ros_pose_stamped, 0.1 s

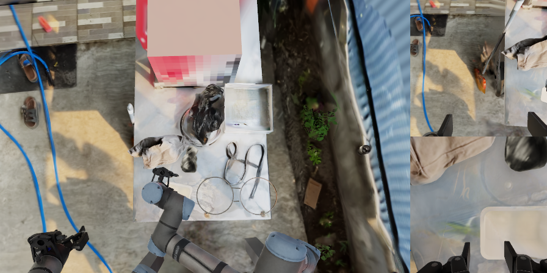R 462 132 113, 0 0 -100, -31 -95 0, 45. L 371 415 433, 47 1 -89, 2 -100 0, 88. Camera 465 -54 1468, 16 -2 -99, -11 -99 0
right_pose: {position: {x: 0.4622, y: 0.1322, z: 0.1130}, orientation: {x: 0.988, y: -0.157, z: -0.002, w: 0.002}}
right_gripper: {position: 0.0451}
left_pose: {position: {x: 0.3711, y: 0.4148, z: 0.4329}, orientation: {x: -0.971, y: -0.008, z: -0.240, w: 0.002}}
left_gripper: {position: 0.0876}

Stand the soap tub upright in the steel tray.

right_pose: {position: {x: 0.4664, y: 0.1340, z: 0.0529}, orientation: {x: 0.988, y: -0.154, z: -0.002, w: 0.002}}
right_gripper: {position: 0.0415}
